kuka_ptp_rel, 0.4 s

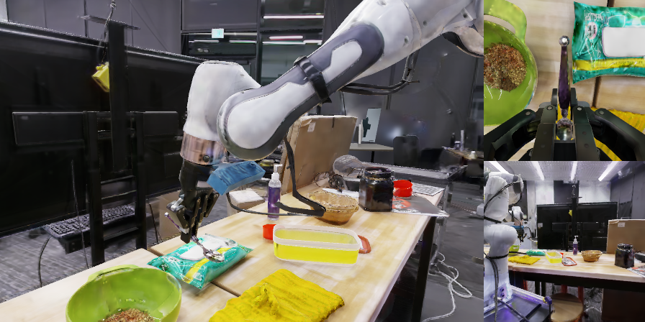R joints 7 9 30 -119 -10 140 19, 511 354 158, 21 7 -98, 37 -93 2, 14. Camera -21 611 420, 80 -58 -18, -58 -81 3

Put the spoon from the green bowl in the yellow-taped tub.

PTP_REL {A1 -3.70, A2 -2.88, A3 -0.75, A4 -3.03, A5 4.57, A6 -1.79, A7 -9.91}
GRIP(0.0)
